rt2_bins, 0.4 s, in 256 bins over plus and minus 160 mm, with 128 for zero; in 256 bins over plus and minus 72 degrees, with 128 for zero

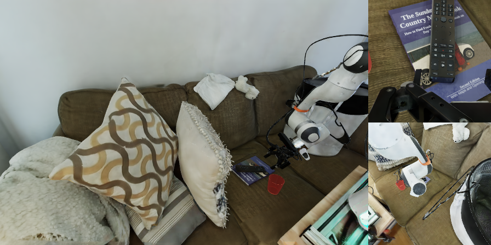R 427 -132 222, 31 57 -76, 90 -44 4, 84. Camera 60 720 998, 69 -45 -56, -51 -86 6

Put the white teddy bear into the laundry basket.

0 145 120 198 100 119 170 1
